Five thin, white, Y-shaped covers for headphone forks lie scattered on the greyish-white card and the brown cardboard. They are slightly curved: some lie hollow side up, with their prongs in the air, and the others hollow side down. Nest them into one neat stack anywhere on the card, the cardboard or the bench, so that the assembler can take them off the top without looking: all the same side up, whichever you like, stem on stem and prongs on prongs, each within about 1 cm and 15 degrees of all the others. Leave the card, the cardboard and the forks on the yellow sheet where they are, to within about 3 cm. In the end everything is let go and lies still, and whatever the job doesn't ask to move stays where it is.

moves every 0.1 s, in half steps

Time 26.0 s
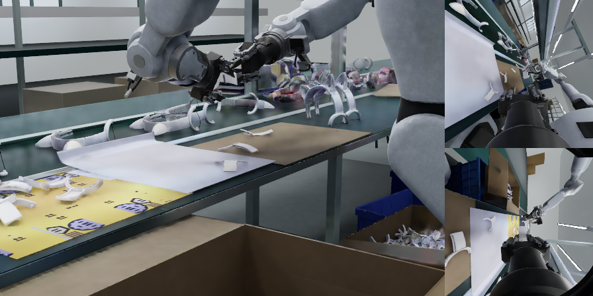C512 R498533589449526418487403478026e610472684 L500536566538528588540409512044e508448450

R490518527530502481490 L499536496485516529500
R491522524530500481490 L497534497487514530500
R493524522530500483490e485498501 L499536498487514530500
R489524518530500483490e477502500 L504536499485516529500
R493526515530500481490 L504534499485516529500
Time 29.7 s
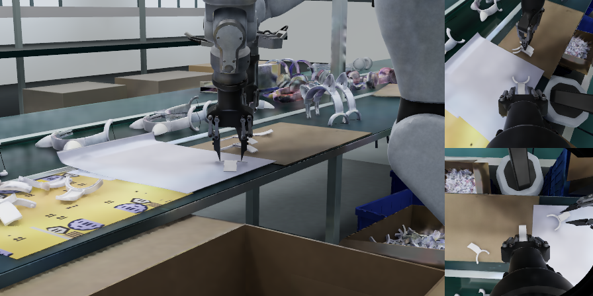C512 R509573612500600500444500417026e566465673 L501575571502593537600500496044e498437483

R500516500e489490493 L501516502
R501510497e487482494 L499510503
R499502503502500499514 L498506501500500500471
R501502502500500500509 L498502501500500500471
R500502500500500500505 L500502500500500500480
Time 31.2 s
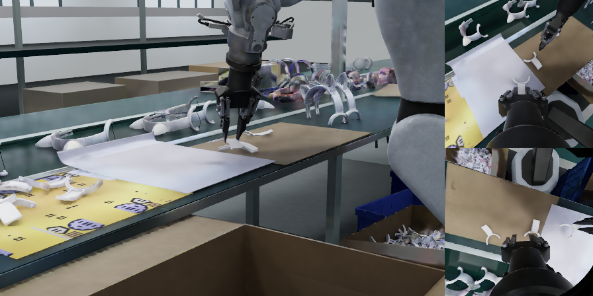C512 R510566628490600501469498405044e582459680 L501566578487593534594500535026e498437486

R510502564501474510500 L520486540500464500490
R512508559503476508500 L517490536502468499490
R509508550503480508500 L515494531502474499490
R509508537499484504500 L510494524500478500490
R509506520499492503500 L507496514500488500490e494522508
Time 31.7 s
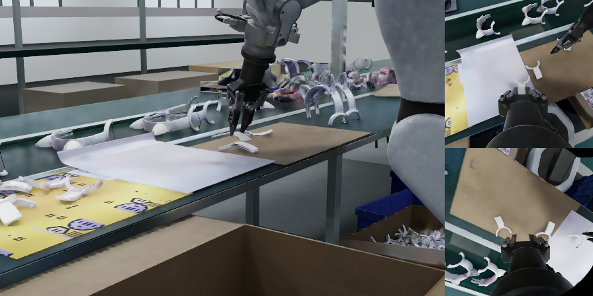C512 R512567641483599501488499401044e596460683 L504564585478593530582501558026e496440496

R505508520501494502500 L505498513502490499490e494524502
R504508518501492502500e511484501 L504500511501488497490
R505508520501494502500e511480501 L505498513500490500490
R503504520501494502500 L502498512500490500490
R503504516501494502500 L505498509499492498490e494526500
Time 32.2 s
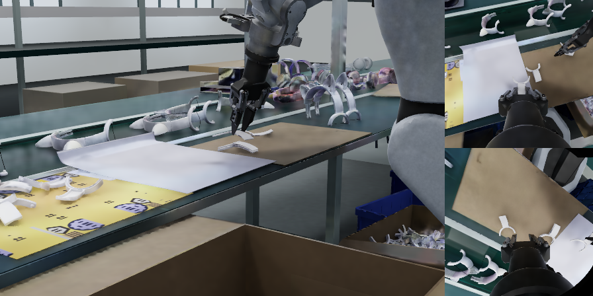C512 R512568645481598500494499400044e599458684 L504564588476593527576500565026e495444498

R503504514 L501498508500494500490e494530496
R503504509498496501500e502482499 L503500509502494499490
R504506511498494501500e501476497 L503498509502494499490
R499502515503496501500 L505498507500494500490
R500502506 L501498504e497520497
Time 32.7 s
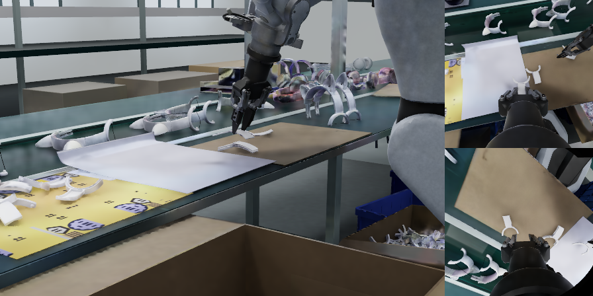C512 R513570648480598499498499400044e601456684 L505564589474593526572501569026e494448499

Le497520492
hold
hold
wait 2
R519502519501496502500 L502500531500494500490
R540506537501492504500 L506502559500486500490
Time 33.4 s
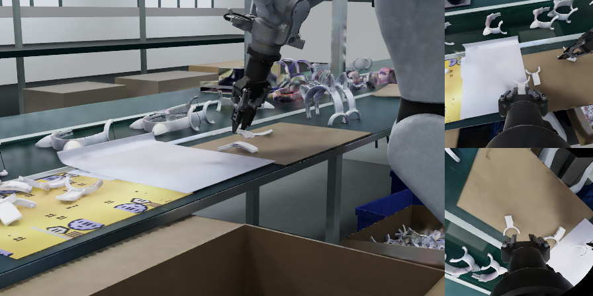C512 R515570651479598500501500400044e604456684 L505564593473593525570501572026e494451502

R546510535499494503500 L509502563502488499490e497558546
R545510531499494503500 L508508561502488499490e498578537
R547512539501492502500e563502497 L513516568502486499490
R543514534e549498496 L513512563502490499490
R533522529499494503500 L506524547502486499490e509564539
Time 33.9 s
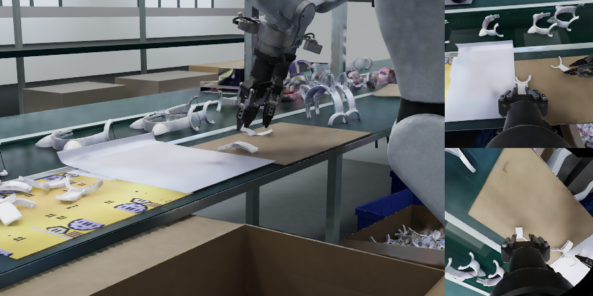C512 R525573660476597499508500400044e619458684 L507566608470592523561501579026e495464515

R531532527499490504500 L500540538503482501490e512580536
R521532518 L512542523501490497490
R508524504 L507526508
R502514499 L498514501
R504512501 L502510499e501522497
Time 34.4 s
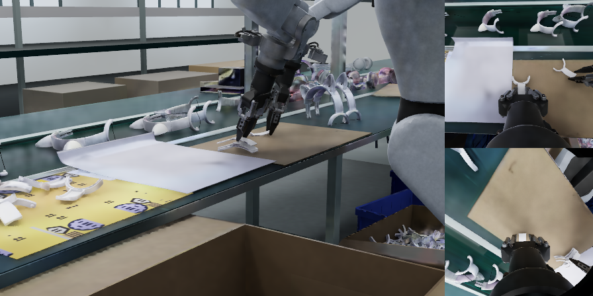C512 R528578663475597498511501401044e622459684 L507573612468592522557500582026e496474519

R504506499499500498471e487486500 L503504501500500500514e501518497
R502504499499500498471e489486499 L504504501499498498508
R503502501500500500480 L502500499500498500505
R503502501500500500489
R504502499500500500489 L504502501
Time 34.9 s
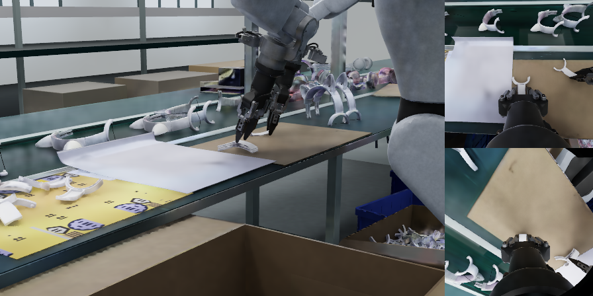C512 R528579663475597498511501401026e622458684 L507573612468592522556500583034e496475518

R504502499500500500489
R502470493490502501490 L506470494509500495510
R498438488480502503490 L507440485518500492510
R476428474473504507490 L497436478524500490507
R470438457467504507490 L497450478524500490500
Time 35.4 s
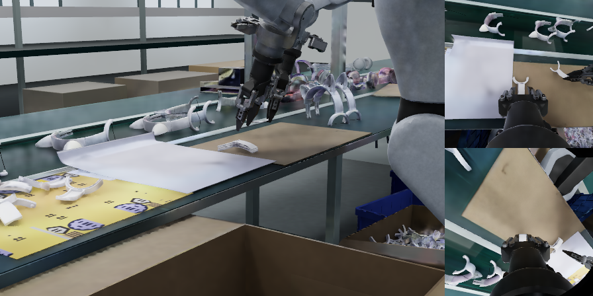C512 R526568657473594481510483402026e628458683 L508564609474591533555485582044e494473504

R474446450464504506490 L491456474524498490500e498510397
R475450452467506507490 L493456475524500490500e504514395
R475454452468504507490 L495462472521500488500
R474454450468504507490 L495462474522500490500
R481470470480502505490 L496474482515498495500
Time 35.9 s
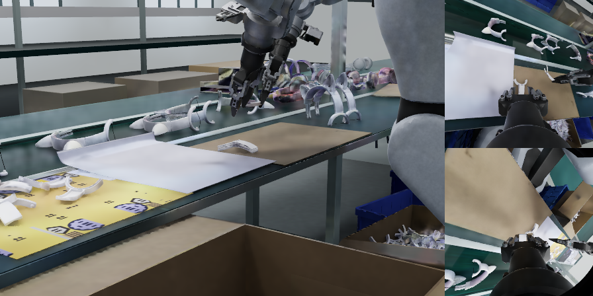C512 R521556643467583455508455411026e628457682 L505554603481584551553465578044e495474480

R484474467478502503490e485484501 L497478480514498493500
R477466453470504504490e477478502 L497468480520500491500
R484476472482502502490 L490478478513498494500
R484478467480502503490 L495478480514500493500
R479468450470504506490 L497470478520500491500
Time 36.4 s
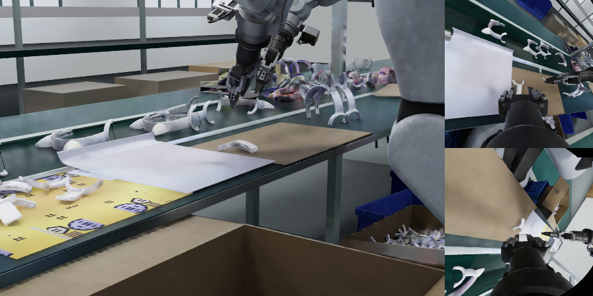C512 R516548631463569438508436424026e624453683 L504547599487577563549450571044e500475465

R484478467480502505490 L490480476513498494500
R484480465480502503490e469480502 L495478480513500494500e530512445
R476470449472504504490e458476502 L494472477520500491500e540512433
R488484464482502502490 L490480476514498493500
R487486462480502503490 L491482475513498494500
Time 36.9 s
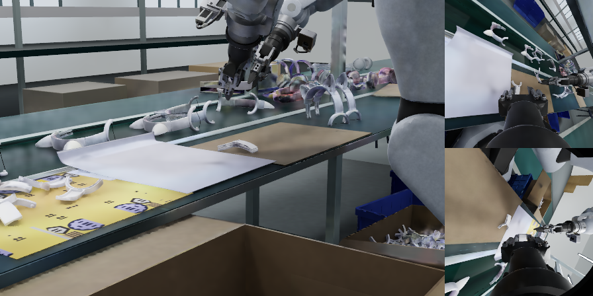C512 R511541621459553426509422438026e617450683 L502542593492568573545437563044e508476449

R479476446470502504490 L493472475520500491500
R486486460480500503490 L489484474513498494500
R484488461480502503490 L489484474513498494500
R475476445470504506490 L493474473520500491500
R486488458480500503490 L486488473513496494500
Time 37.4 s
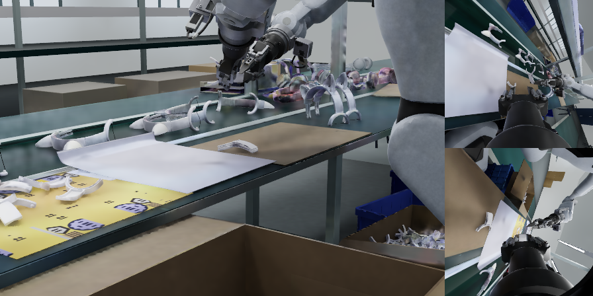C512 R506536608456533417512410458026e606451683 L500536587496556582540425553044e518475437

R486492458479500501490 L486490473513496494500
R475482445470504504490 L488478470520500491500
R487492456480502503490 L483490470513498494500
R485494457480500503490 L481492470513496494500
R474484443470502506490 L486484467518498492500
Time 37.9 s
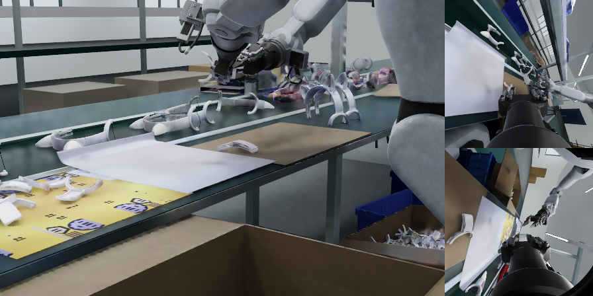C512 R501532598453514413514404477026e596454683 L499531582499545589535417542044e525474431

R484496455478500503490e463540496 L483496468511498494500
R487500458480502503490e471544495 L486498471511498494500e526506483
R479492457476504504490 L488494472516498492500e528506482
R486496452477500502490 L483500468514496491500
R490498476490500501490 L489502481505498496500
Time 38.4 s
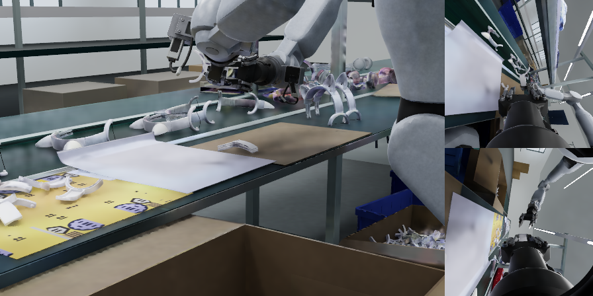C512 R497530585452493413517401498026e583465680 L495529574500532595529409531044e532474425

R491500480492502501490 L490504484504498499500
R488498479488502502490 L495500485508500497500
R493500475488500502490 L492504482507500495500
R490500482492502503490 L493504486505498496500
R493500486494500502490 L494504487
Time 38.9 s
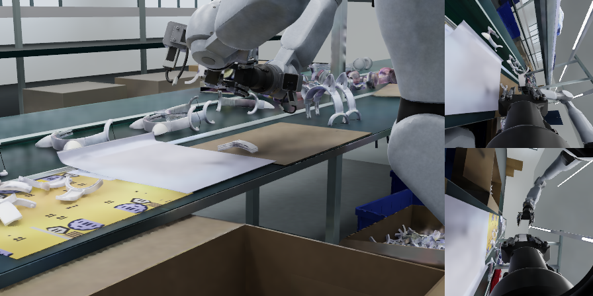C512 R495529580451485414518402506026e578470678 L494529571501527596527407526044e533474424

R494500487494500502490 L494502489503500497500
R494500489494500500490e497522497 L495500491
R496498489494500500490e497520497 L494504489502498499500
R494500489494502502490 L497502491504498499500
R495500491 L495504493
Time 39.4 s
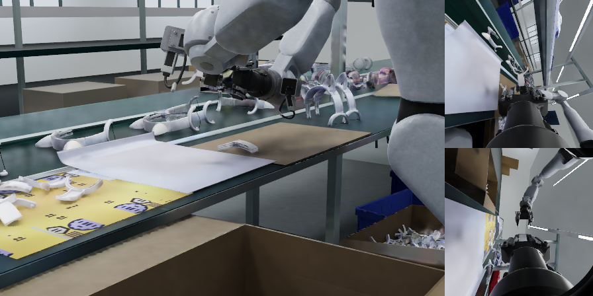C512 R493529577450480415519403511026e576474677 L494528569501524597525406523044e534474424

R499500496 L496504495
hold
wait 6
L476498517507500495500
L455496535514498491500
L463502547514496491500
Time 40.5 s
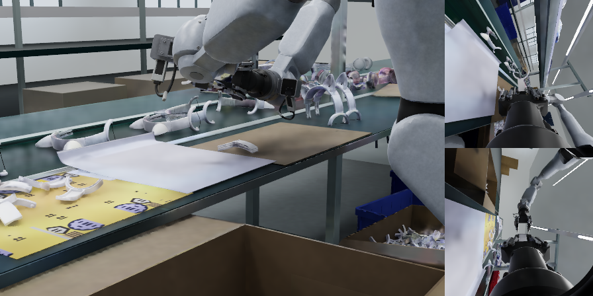C512 R493529577450480415519403512026e576474677 L488528573501518598521404517044e530477427

L480506547514496491500
L498504537508500493500
L500506523
L498500513
L499498511
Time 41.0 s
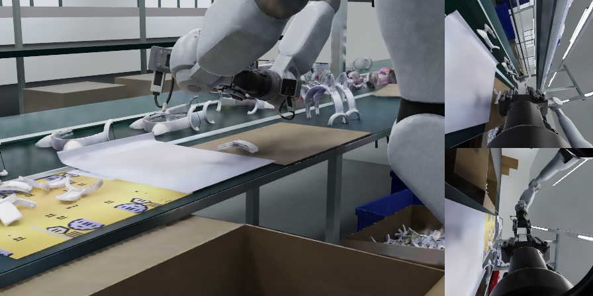C512 R493529577450480415519403512026e576474677 L487529580501513599517402513044e525481432

L498498507500498500471
L499496504500500500471
L503496503502500499480
L503498501502500499489
L503498501500500500489
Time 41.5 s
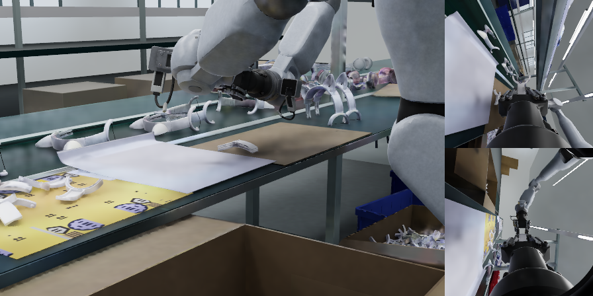C512 R493529577450480415519403512026e576474677 L487529580499513599517402513026e525481432

L503498503500502500489
R500498500500500500514 L503498503
R500500500500500500514
R499500498500500500511
hold
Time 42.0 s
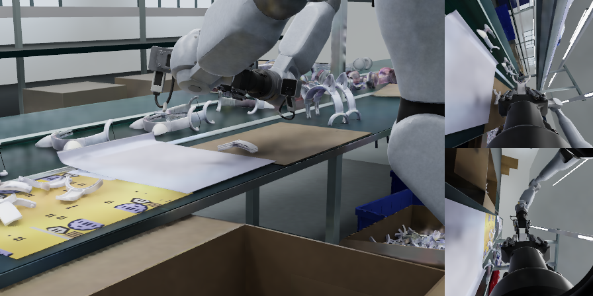C512 R493529577450480416519403512039e576474677 L487529581500513599517402513026e525481432

hold
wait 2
R515506524500500500506 L503498484492500503490
R532512548500500500506 L507496466483502506490
R527514548 L504492469487502506490
R530492538 L517498500482502508490
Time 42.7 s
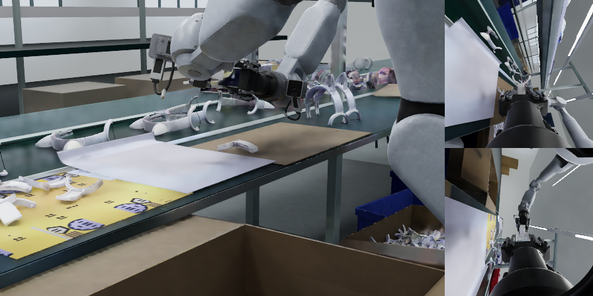C512 R498530584450480416520403512045e581473679 L488530576501524597521405523026e527477429

R541470539 L533512522470502510490
R527476529e550490516 L528496520484504508490
R530476526e553492513 L526504519484504508490
R542470534 L526528519470502510490
R526480527 L526508521481504507490
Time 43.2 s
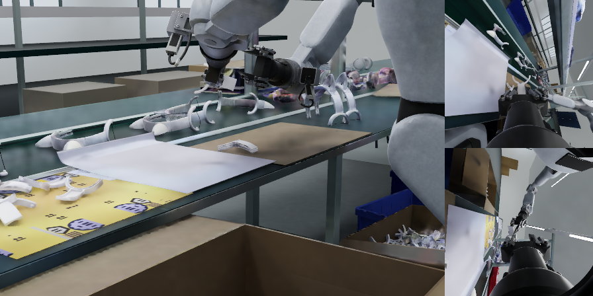C512 R506524592450480416519403511045e595469683 L494534580499544590529414543026e525476431

R527480524 L525512517482506508490
R544474536 L519536512470504510490
R529482530 L520516516483504506490
R528482526 L518518515484502508490e477510525
R544476536 L518540511470502510490
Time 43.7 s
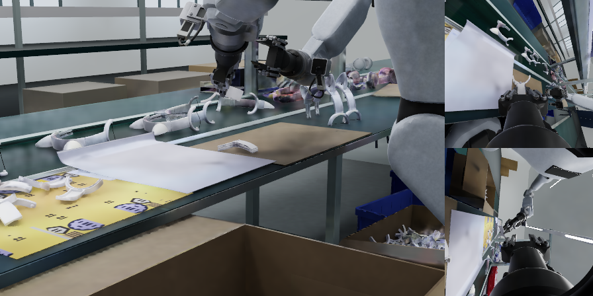C512 R515519600451480415519403512045e608465684 L499542583497563577537429560026e518476438

R529486530e559502501 L524520515481504507490
R529486528e556504497 L515520514481504507490
R545482537 L513540508470504510490
R530488532 L515522514483504506490
R529488528 L512524511481502507490e473512545
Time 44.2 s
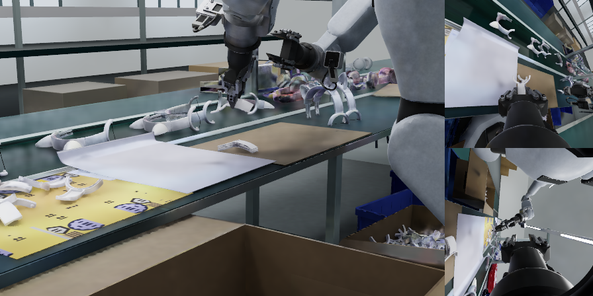C512 R524515608450480415519403512045e623464684 L503549586494577563544445571026e508477450

R545486537 L513542506470502510490
R530492532 L517524513483504506490
R524494528 L509524507483502506490
R533494529 L503532503477500508490
R531496534 L512528511479504507490
